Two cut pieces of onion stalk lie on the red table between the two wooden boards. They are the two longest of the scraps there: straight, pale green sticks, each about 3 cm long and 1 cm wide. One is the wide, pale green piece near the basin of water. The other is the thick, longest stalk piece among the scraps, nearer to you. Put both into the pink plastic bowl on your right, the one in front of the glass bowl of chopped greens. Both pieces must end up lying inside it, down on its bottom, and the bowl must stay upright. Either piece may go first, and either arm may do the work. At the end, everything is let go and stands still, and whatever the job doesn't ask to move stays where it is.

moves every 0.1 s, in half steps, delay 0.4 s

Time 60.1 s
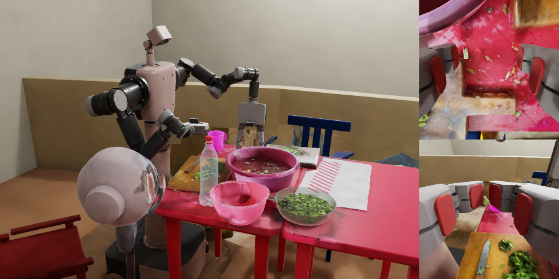C520 R491652721512524596599501488013e432662634 L560695737494597477407503537106e529613803

hold
hold
hold
R519500489498504501500e509492497
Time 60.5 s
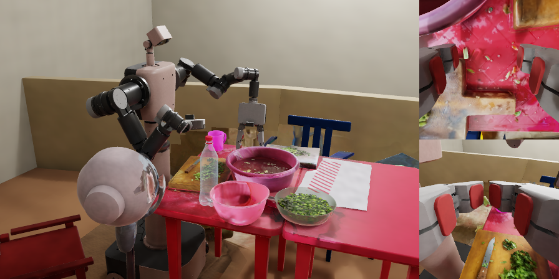C520 R486648719506526596600497494013e436659631 L560695737494597477407503537106e529613803

R572494459494516500500e528476488
R635478419489532500500e547454477
R672450382489542500500e561432469
R680420358494548500500e567414467
R668390348499550498500e559406470
R639374354506544498500e552402473
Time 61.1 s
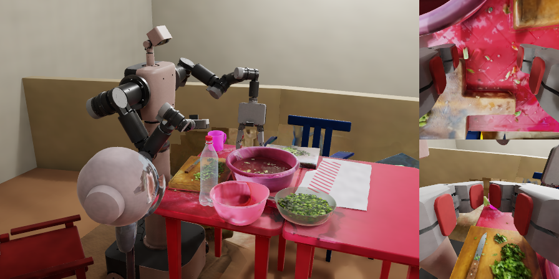C520 R497647712515529595599497485013e440655629 L560695737494597477407503537106e529613803

R603374373509536497500e539408479
R566394406509526497500e528426488
R534434447506516498500e514454493
R511472483e506482498
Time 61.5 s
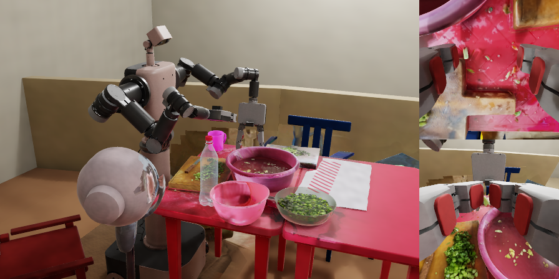C520 R534629681547532582587497451013e452638623 L560695737494597477407503537106e529613803

R502494499
R500500500
hold
hold
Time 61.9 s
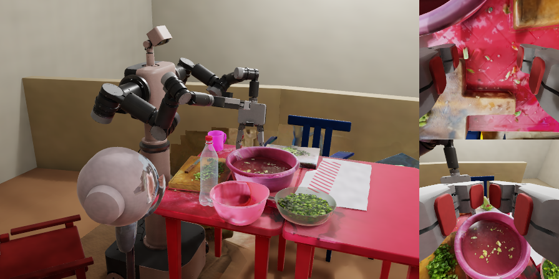C520 R547610664561527574578498437013e458625620 L560695737494597477407503537106e529613803

R505502490e499498498
R517508460501508497500e497502499
R531518421502518495500e494512502
R538534388502526493500e492514503
R536556366501530496500e492516503
R527578352500532500500e492514503
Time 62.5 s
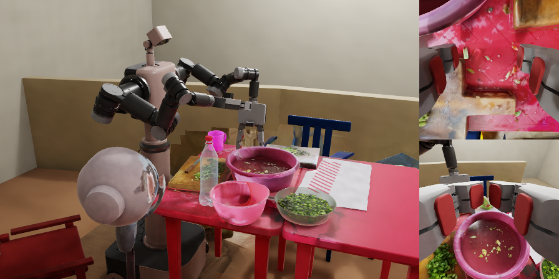C520 R548611662562527574577499436013e458624620 L560695737494597477407503537106e529613803

R513598348501532502500e491516503
R496616359499530504500e491518505
R479632378499528509500e493516509
R467638403500524511500e493516511
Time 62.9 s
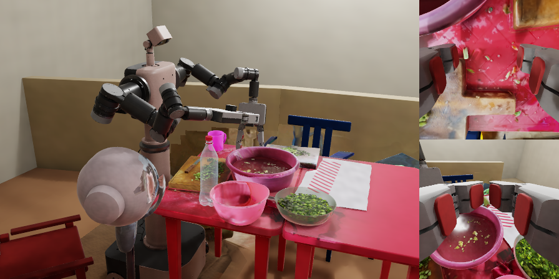C520 R556620636577524560562495422013e456627621 L560695737494597477407503537106e529613803

R460632431500518513500e495514508
R458620456502514512500e496510508
R461600476502508510500e496508508
R469574490503504508500e497506503
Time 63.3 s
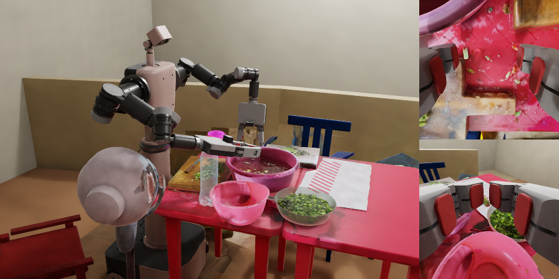C520 R554647606587528541543496410013e455630622 L560695737494597477407503537106e529613803

R482542496e499504504
R494514500e499502504
hold
hold
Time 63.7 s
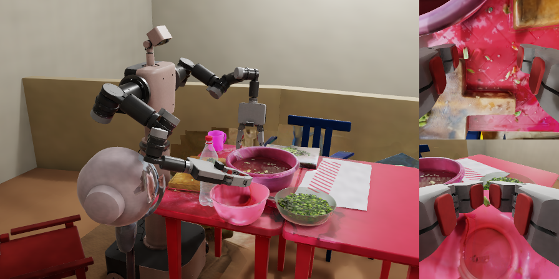C520 R546672598587535533536500407013e454633623 L560695737494597477407503537106e529613803

hold
hold
R510522503498502507500e508494510
R524570508494502524500e518480521
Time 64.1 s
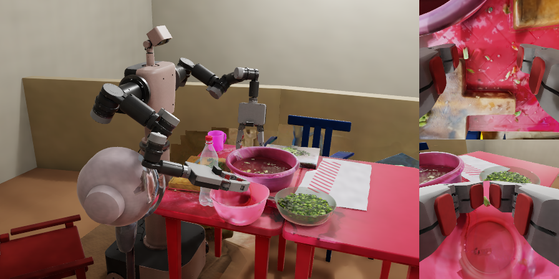C520 R544675598587536533535501406013e454633624 L560695737494597477407503537106e529613803

R529598515489498534500e523472523
R520574514488496526500e518478519
R507528508495498508500e508490510
R501504504
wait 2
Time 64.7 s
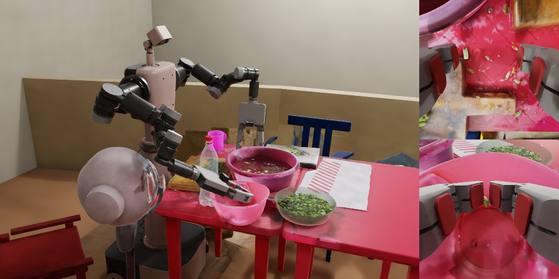C520 R548691598580553530534501406013e456630627 L560695737494597477407503537106e529613803

hold
R500506500498500505500
R500512500497500510500
R500512500497500510500
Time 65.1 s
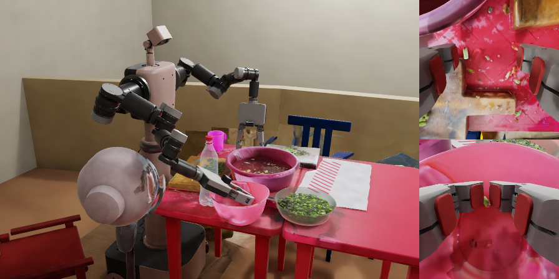C520 R549693599578555529534501406013e457628628 L560695737494597477407503537106e529613803

R500512500496500508500
R501510502498500507500
R501510502498500507500
R500506500
R498506501498500505500
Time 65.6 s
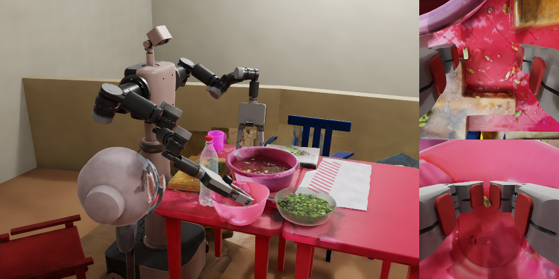C520 R549695599575560528534501406013e458627628 L560695737494597477407503537106e529613803

R498508501498500507500
R501506502498500505500
R499506498
R498504501499498504500
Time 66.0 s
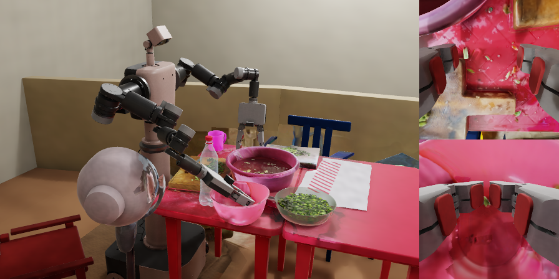C520 R549697599572564527534501406013e459627629 L560695737494597477407503537106e529613803

R498504501
R500504500497500503500
R499506498
R498504501499500504500
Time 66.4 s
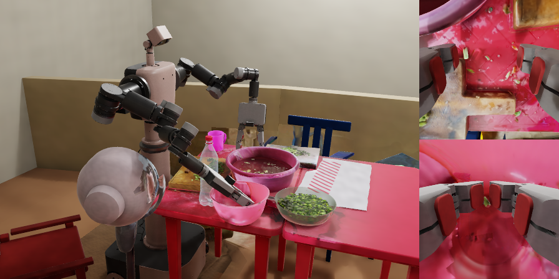C520 R548698599570567526535501406013e459626630 L560695737494597477407503537106e529613803

R498504501
R500504500499500503500
R500504500498500505500
R498502501499500503510
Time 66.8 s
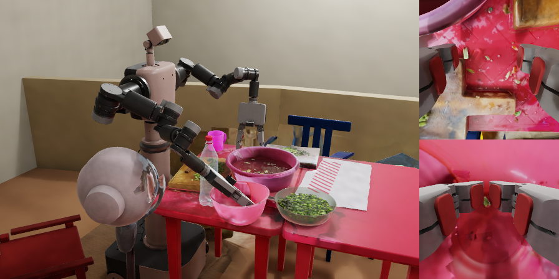C520 R548699599568569525535501406013e459625630 L560695737494597477407503537106e529613803

R498500501500500500510
R497500499500500500509
R497498499500500500509
R497498499
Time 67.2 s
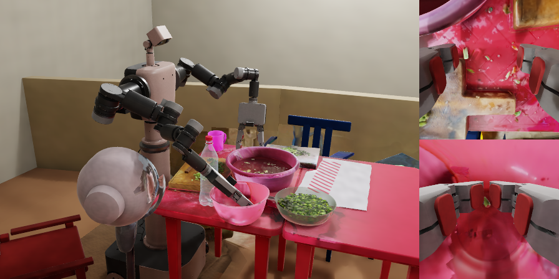C520 R548700599566571524534501406017e459625630 L560695737494597477407503537106e529613803

hold
hold
hold
hold
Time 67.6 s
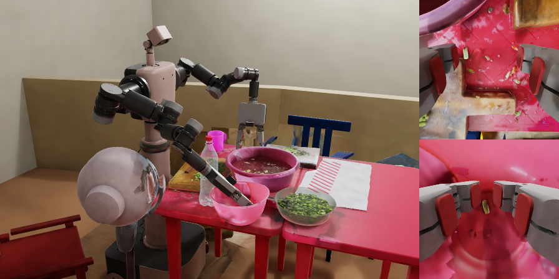C520 R548700598566571524534501406027e460625630 L560695737494597477407503537106e529613803

hold
hold
R496488499
R492478496
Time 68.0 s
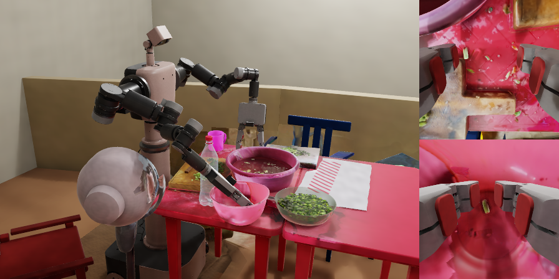C520 R548700598566571524534501406028e460625630 L560695737494597477407503537106e529613803

R492474495499500503500
R492476495
R492474496
R490474497499500503500
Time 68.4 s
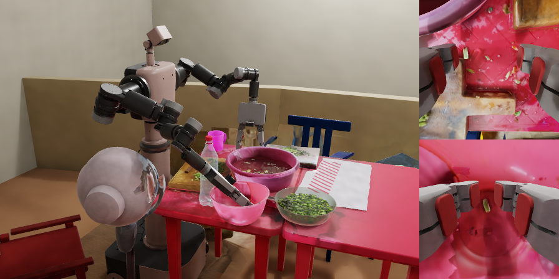C520 R547698598565572524534501406030e460624630 L560695737494597477407503537106e529613803

R492474496
R494472496499500503500
R492474496
R492474496499500503500
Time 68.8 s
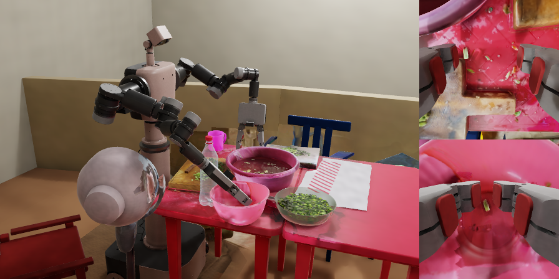C520 R545693597564573524534501406026e461621630 L560695737494597477407503537106e529613803

R494482496
R495480498499500503518
R492476496499500504520
R494472496
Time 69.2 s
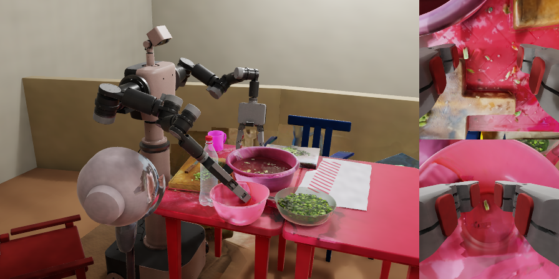C520 R543687597563574523534501406028e461618630 L560695737494597477407503537106e529613803

R492472496497500503500
R492474496
R495474498499500504500
R495478498
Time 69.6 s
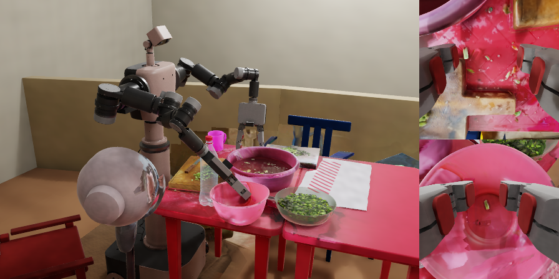C520 R541682596561576523535501406046e462615629 L560695737494597477407503537106e529613803

R497478497499500503540
R497474497497500503540
R495472498498500505534
R495472498499500504522
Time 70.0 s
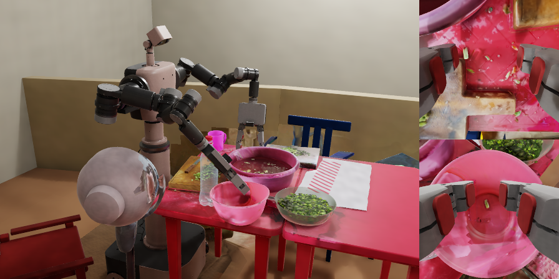C520 R540677596559578522534501406046e463611629 L560695737494597477407503537106e529613803

R495472498499500503507
R495474498497500503500
R499484498
R499496498
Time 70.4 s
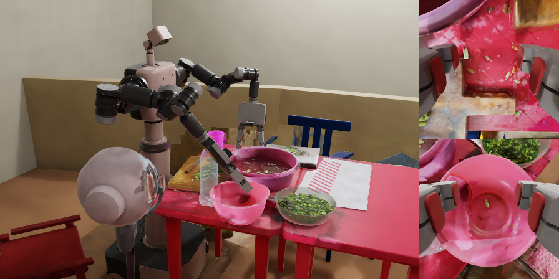C520 R539671595556580521534501406102e463607628 L560695737494597477407503537106e529613803

hold
hold
hold
L502506495502500499496
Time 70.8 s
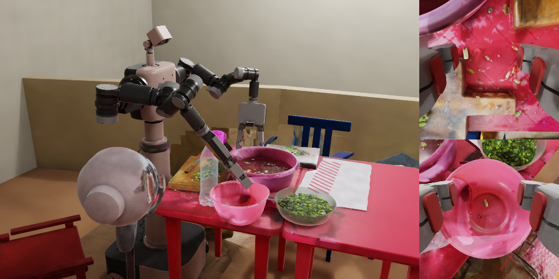C520 R538667595555581520534500406106e463603627 L560695737494597477407503537106e529612803

L505514490503500501500
L503514490
L504510492
L504512492e491488480
L502510493e491488480
L502510493e491484482
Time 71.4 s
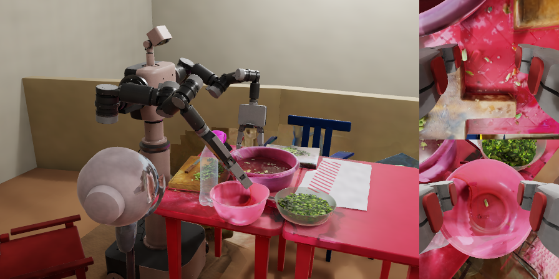C520 R538667595555581520535500406106e463603627 L560697736493597478407501537099e528611801

L501506497e493486486
L499504498e493486486
L502506495e491482482
L503508497e491480482
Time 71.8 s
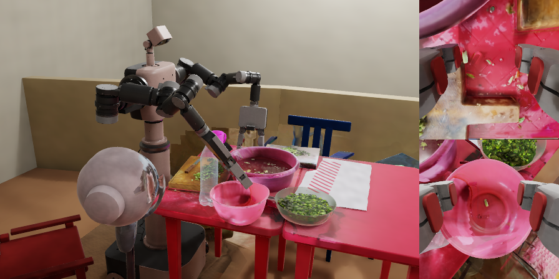C520 R538667595555581520535500406106e463603627 L561699734493597479407501537099e527610798

L501506497e492482484
L501506497e491482482
L501506497e491478482
L501506497e492480484
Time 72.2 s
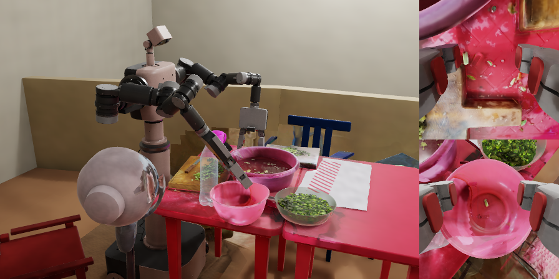C520 R538667595555581520535500406106e463603627 L561701733493597479407501537099e527609797

L502506499e492480484
L500504500e492482484
L500504500e490482484
L502504499e489480483
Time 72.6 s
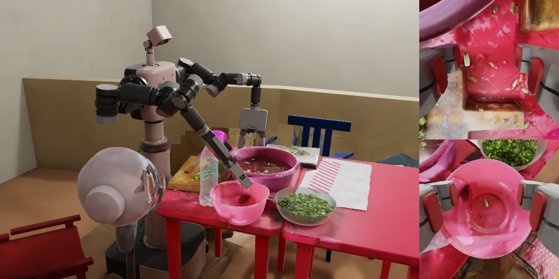C520 R538667595555581520535500406106e463603627 L562702733493597478407501537099e526609796

L502506499e489480481
L500506500e489480483
L500504500e490482484
L501504502e489482483
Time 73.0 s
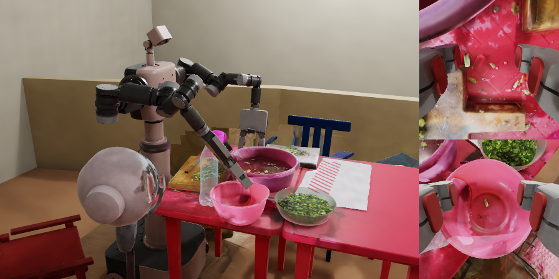C520 R538667595555581520535500406106e463603627 L562703732493597478407502537100e526608796

L500504500e489482483
L500506500e489482483
L500504500e489484483
Le489484481
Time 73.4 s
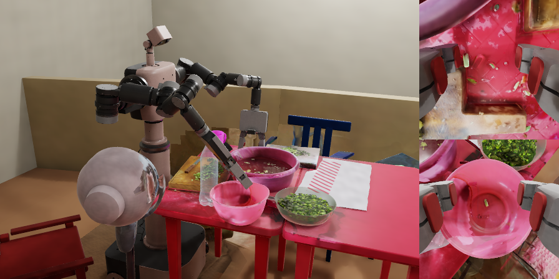C520 R538667595555581520535500406106e463603627 L562704732493597479407502537100e526608796

Le489482481
Le489482483
Le489482483
L503506503501498502500e489472481
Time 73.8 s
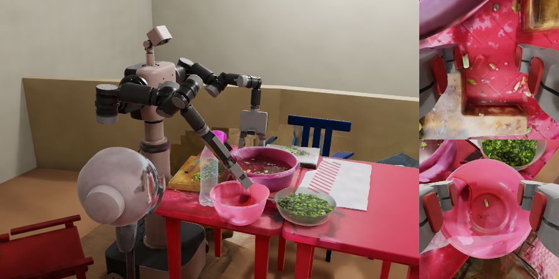C520 R538667595555581520535500406106e463603627 L562704732493597478407502537100e526608796

L506510506e487466475
L504504505503500501488e486476478
L497502503503500501488e486484479
L495500498501492504492
L494500494501484504488
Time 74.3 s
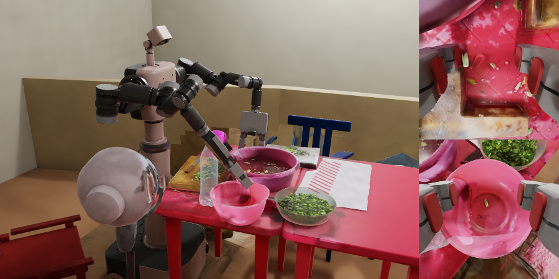C520 R538667595555581520535500406106e463603627 L562706732492597478407501537100e526606795

L495500491501474502495
L497500486500466500488
L497502491501466497496
L494502494498466494492e521614558
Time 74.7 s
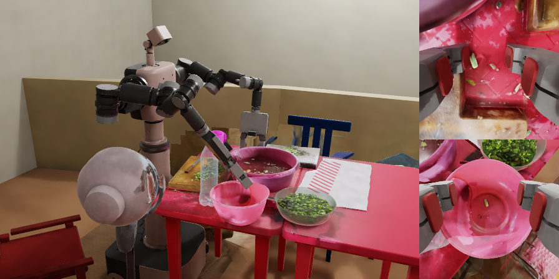C520 R538667595555581520535500406106e463603627 L562706732492597478405499533071e525603793

L492508507499472496508e505592537
L498508513499478503500
L501502504500476500492
L499502496502472499489
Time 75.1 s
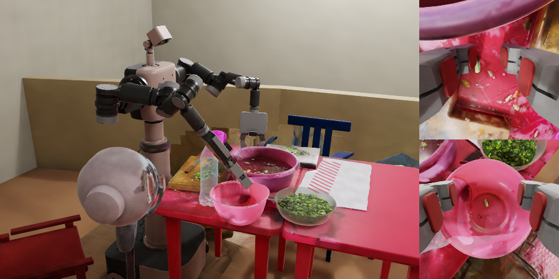C520 R538667595555581520535500406106e463603627 L562705729497598479400499508052e526608796

L495504493500474500489
L496504495500478500493
L490504497500500500496
L485502499500518500494
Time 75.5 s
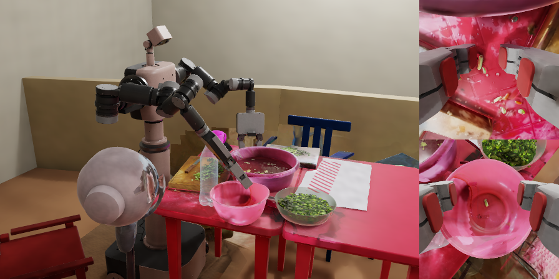C520 R538667595555581520535500406106e463603627 L561706730502597478401499487044e527621801

L481502500500528500500
L480500503500534500500
L491498503500518500500
L504496501
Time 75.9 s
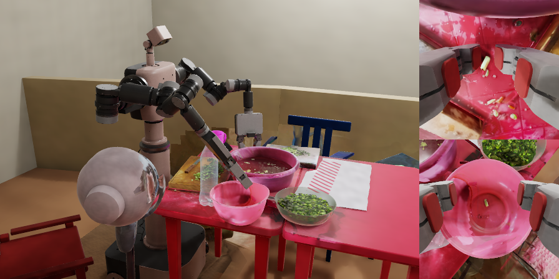C520 R538667595555581520535500406106e463603627 L560707730504598478402499480027e526623801

L504488501
L502480499
L501476502483500500516
L498474505468500499515
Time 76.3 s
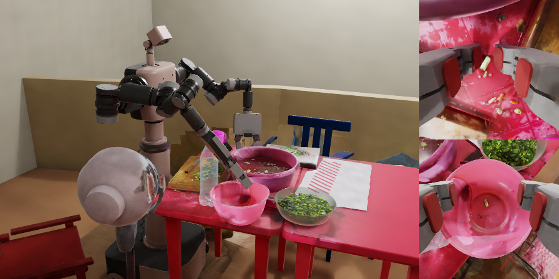C520 R538667595555581520535500406106e463603627 L557707730500598478400499497026e527623802

L498480513466498500517e490588595
L498484513464498500513e477584589
L498486507463500498517
L502488512465498498514
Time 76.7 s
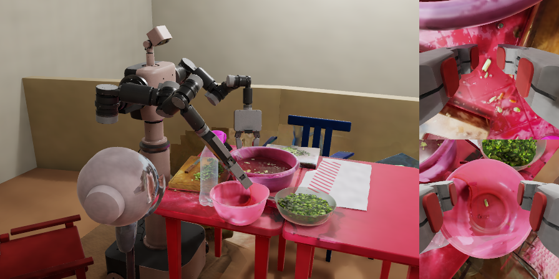C520 R538667595555581520534500406106e463603627 L557702729500595469400500498039e527626808

L499488509464498500518
L499490509464498500513
L499494509464498500517
L501496508464498500513
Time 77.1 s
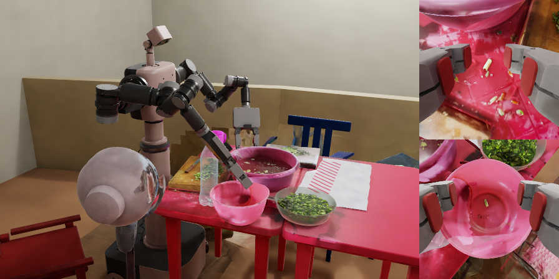C520 R538667595555581520534500406106e463603627 L557697732502583445400500497065e523643828

L503496508465498502517
L502498506467498501513
L504500505464498500505
L504500505464498500500
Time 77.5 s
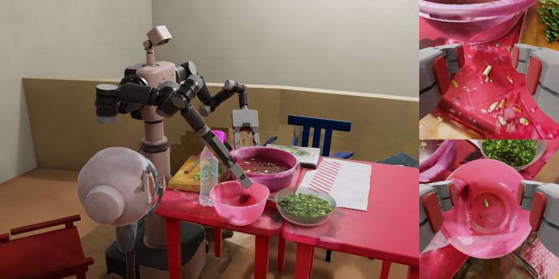C520 R538667595555581520534500406106e463603627 L557694732503564423400500497090e511655842

L503502503482498502500
hold
hold
hold
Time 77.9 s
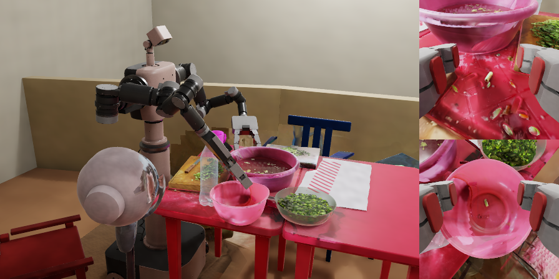C520 R538667595555581520534500406106e463603627 L558693734503540409400501497105e500660847

hold
L499502498500506500460
L499506496501512497460
L501508496503512497477
L501512496503512497471
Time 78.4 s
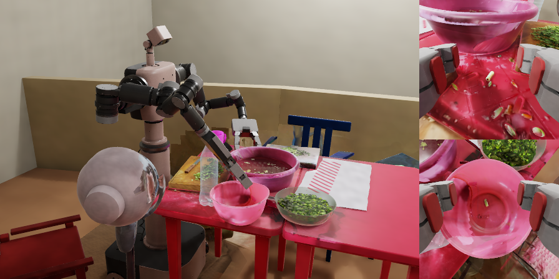C520 R538667595555581520534500406106e463603627 L559694734504536407400499495105e499661847

L501512496501512497500
L501510497502510499505
L501510497502508499500
L501504497
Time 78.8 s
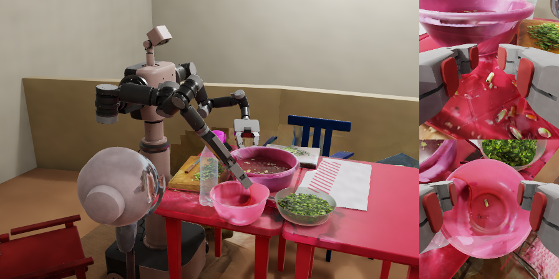C520 R538667595555581520534500406106e463603627 L559695733498537407400501503036e504658845

L501504497
L499508498
L499508498
L499508498
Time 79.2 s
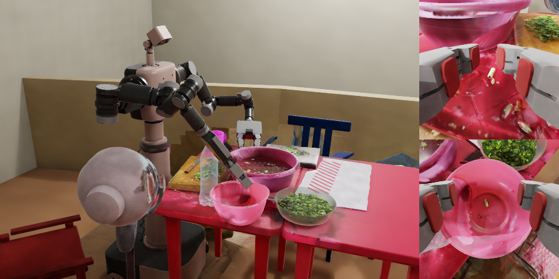C520 R538667595555581520534500406106e463603627 L559698733492538408401502510036e510654843

L499506498
L499504498
L500504500
L500506500
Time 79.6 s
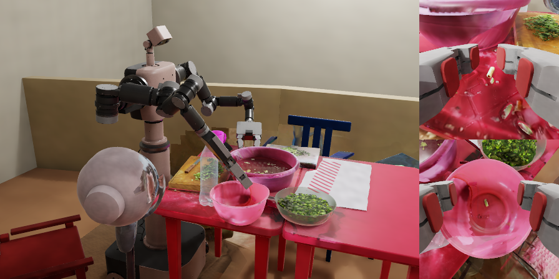C520 R538667595555581520534500406106e463603627 L559699732491538408401502511037e511654842

L500506500
L500504500
L499504498
L501504497
